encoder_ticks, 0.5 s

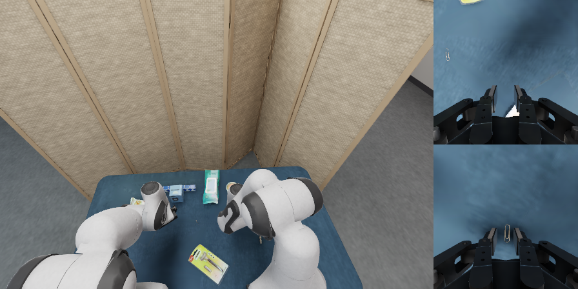R joints 12 15 2 -156 -5 171 40, 375 -147 19, 0 0 -100, -91 -41 0, 25. L joints -1 -14 -7 -165 -4 151 100, 345 206 130, -1 0 -100, -51 86 0, 25. Camera -69 -28 1145, 67 -4 -74, -8 -100 -1
2186,2221,2072,271,1992,3998,2500,25,2031,1891,1973,170,2008,3767,3183,25

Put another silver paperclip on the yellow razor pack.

2179,2211,2079,269,1998,3987,2493,0,2031,1890,1973,170,2008,3767,3183,25
